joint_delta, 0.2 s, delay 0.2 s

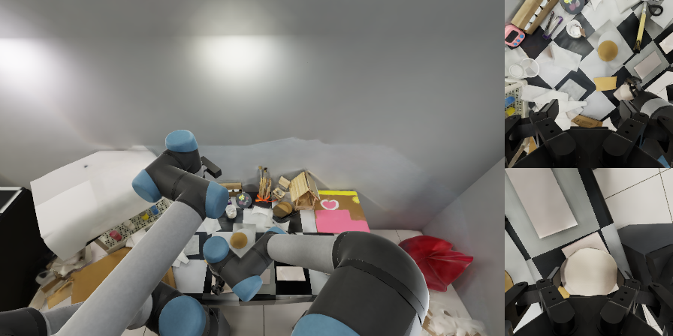R joints -133 -84 137 -143 -90 161, 162 141 39, 0 -1 -100, -92 40 0, 75. L joints -205 -116 117 -90 -91 18, 327 219 301, -3 0 -100, -68 -73 3, 85. Camera -102 21 962, 68 2 -74, 2 -100 -1

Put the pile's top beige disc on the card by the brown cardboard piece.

R514505500490501500489
